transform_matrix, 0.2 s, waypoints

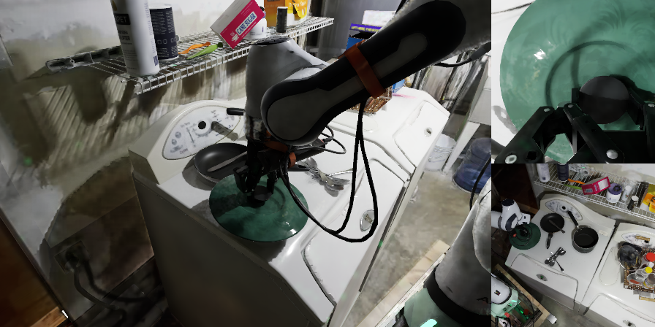R 392 195 95, -2 1 -100, 6 100 1, 53. Camera 13 533 548, 64 -50 -58, -60 -80 2
matrix: -0.998 0.058 -0.022 0.392 0.058 0.998 0.011 0.195 0.022 0.010 -1.000 0.095; gripper: 0.053

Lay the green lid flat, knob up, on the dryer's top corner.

matrix: -0.999 0.049 -0.003 0.391 0.049 0.999 -0.004 0.193 0.003 -0.004 -1.000 0.064; gripper: 0.012
